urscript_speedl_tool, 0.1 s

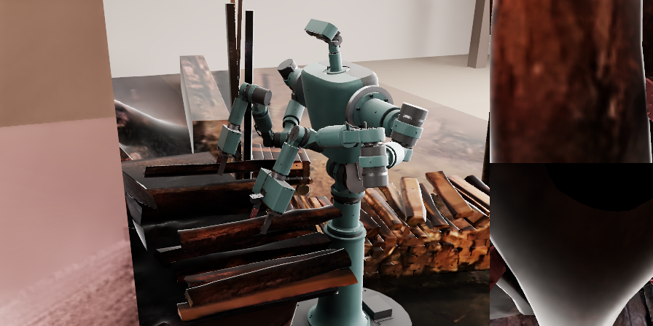R -87 675 1790, -31 93 -21, 17 -16 -97, 74. L 38 718 1461, -38 91 -15, -37 0 93, 77. Camera 823, 0 34 94, 100 0 0

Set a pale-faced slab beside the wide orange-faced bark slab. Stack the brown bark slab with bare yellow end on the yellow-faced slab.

speedl(in_tool([0.106, 0.182, 0.003, -0.07, 0.13, -0.34]), a=5) # right
rq_move(158) # right
speedl(in_tool([0.050, -0.155, 0.022, 0.03, 0.00, -0.05]), a=5) # left
rq_move(149) # left
